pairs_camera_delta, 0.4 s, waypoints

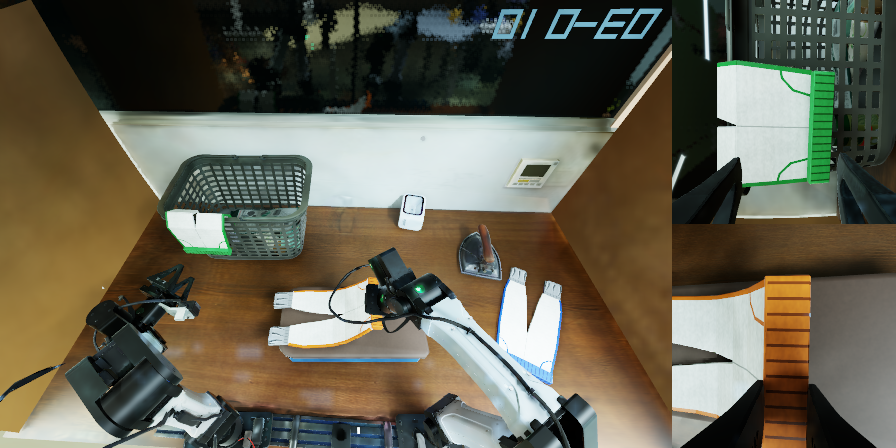R 103 198 723, -18 30 94, 98 15 14, 27. L -406 136 761, 41 -68 61, 2 67 74, 58. Camera 862, -2 -65 -76

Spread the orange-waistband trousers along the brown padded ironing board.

R: position x=+57 y=+30 z=+37 rotation rx=+0.3 ry=+7.1 rz=-6.7 grip=-27 | L: position x=+0 y=+0 z=+0 rotation rx=+0.0 ry=-0.1 rz=+0.1
